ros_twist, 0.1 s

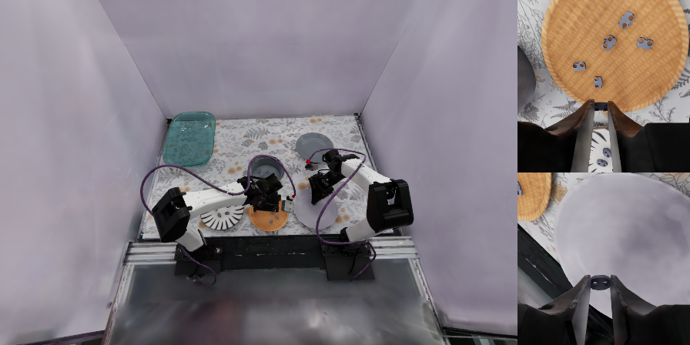R 194 -193 68, -9 52 -85, 50 -72 -49, 20. L 163 27 87, 11 -33 -94, -97 18 -18, 15. Camera -179 38 941, 51 1 -86, -2 -100 -2

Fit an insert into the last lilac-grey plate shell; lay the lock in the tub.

right_twist: {linear: {x: 0.035, y: 0.043, z: 0.032}, angular: {x: 0.12, y: 0.56, z: -0.46}}
right_gripper: {position: 0.000}
left_twist: {linear: {x: 0.022, y: -0.028, z: 0.073}, angular: {x: -0.43, y: -0.13, z: 0.04}}
left_gripper: {position: 0.000}
